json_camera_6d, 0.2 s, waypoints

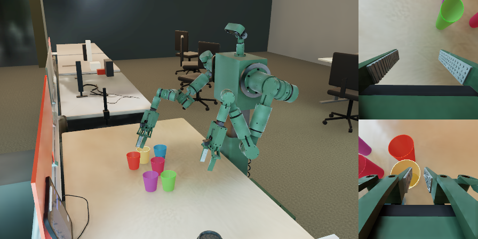R -233 152 1930, -33 93 -17, -70 -12 70, 28. L 125 222 1546, -28 93 24, -31 -33 89, 85. Camera 902, 0 -94 -34
{"right": {"position": [-0.233, 0.152, 1.930], "rotation": [-0.631, -0.353, -0.691, -0.703, -0.117, 0.701], "gripper": 0.028}, "left": {"position": [0.125, 0.222, 1.546], "rotation": [-0.909, -0.174, -0.378, -0.309, -0.327, 0.893], "gripper": 0.085}}

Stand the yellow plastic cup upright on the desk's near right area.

{"right": {"position": [-0.233, 0.155, 1.931], "rotation": [-0.636, -0.353, -0.686, -0.699, -0.114, 0.707], "gripper": 0.029}, "left": {"position": [0.125, 0.222, 1.546], "rotation": [-0.909, -0.174, -0.378, -0.309, -0.327, 0.893], "gripper": 0.085}}
